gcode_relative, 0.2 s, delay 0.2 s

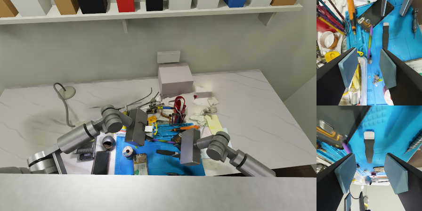R 321 -93 72, 10 49 -86, -99 13 -4, 46. L 388 41 125, 8 -50 -86, -99 8 -13, 35. Base. Camera 78 1 830, 57 0 -82, 1 -100 1

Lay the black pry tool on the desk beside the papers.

T1 G91 G1 X0.5 Y0.4 Z-1.5 A0.0 B0.0 C0.0 S45.6
T2 G91 G1 X0.0 Y0.0 Z0.0 A0.0 B0.0 C0.0 S35.1
